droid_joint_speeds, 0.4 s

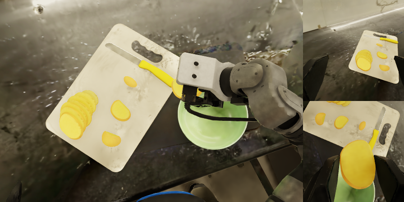R joints -93 -65 34 -12 49 78 59, 289 -68 177, 23 57 -79, 95 -29 7, 42. L joints 46 65 117 -22 -89 74 -41, 163 271 235, 87 -39 -30, -39 -92 5, 82. Camera 102 24 842, 25 -3 -97, -13 -99 0

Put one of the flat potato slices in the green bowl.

[0.10, -0.26, 0.18, -0.35, -0.08, -0.02, 0.06, 1.00, 0.00, 0.00, 0.00, 0.00, 0.00, 0.00, 0.00, 0.00]
